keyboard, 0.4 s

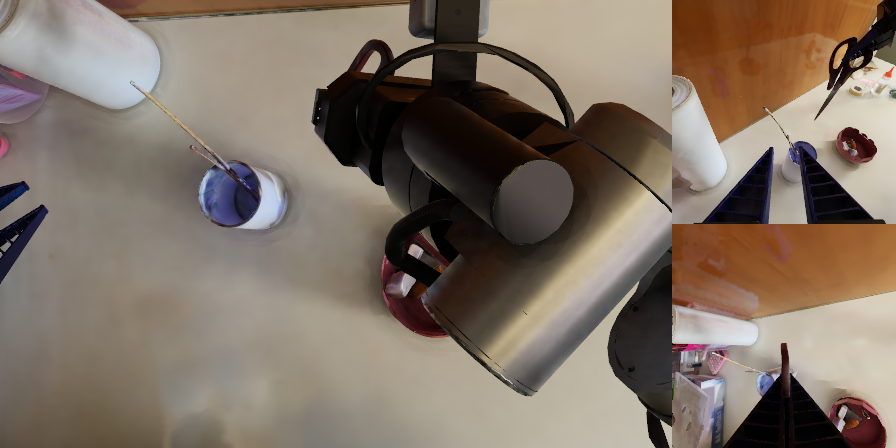R -125 596 145, -47 73 50, 84 55 -1, 6. L -401 586 70, 68 37 63, 71 -13 -69, 27. Camera 861, -24 97 8, 97 24 0

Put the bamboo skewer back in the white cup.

R> a87 r27 s38 i2 q3 l6 x6
